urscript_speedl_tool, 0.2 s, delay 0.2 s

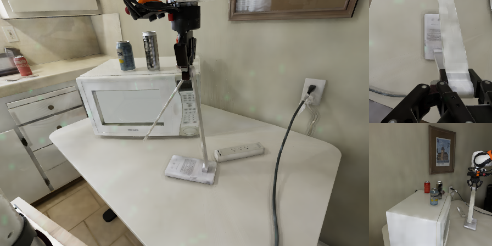R 0 148 534, -1 100 0, 26 1 96, 34. Camera 519, -3 50 87, 100 5 0

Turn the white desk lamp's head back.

speedl(in_tool([0.001, 0.001, 0.000, 0.00, 0.00, 0.00]), a=5)
rq_move(255)
